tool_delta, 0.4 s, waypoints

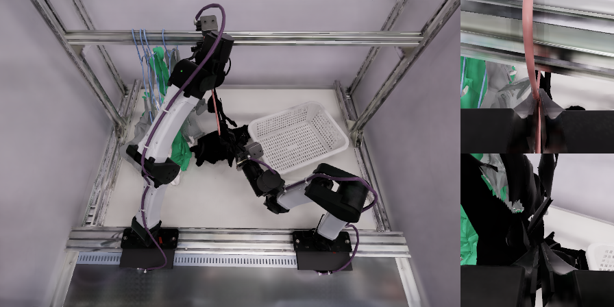R 9 746 462, -46 -23 86, 88 -2 47, 4. L -76 539 631, -16 35 92, 98 0 17, 4. Camera 957, -1 87 50, 100 1 0

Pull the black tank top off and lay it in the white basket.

R511503481500502501496 L502498495500500502496
